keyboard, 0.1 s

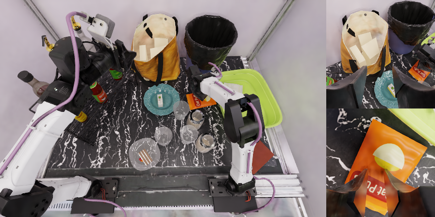R 205 745 438, 46 80 39, 65 0 -76, 26. L -127 374 397, 51 10 85, 86 -1 -52, 45. Camera 780, -2 90 43, 100 2 0

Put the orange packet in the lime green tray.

R> d1 w2 l1 x1
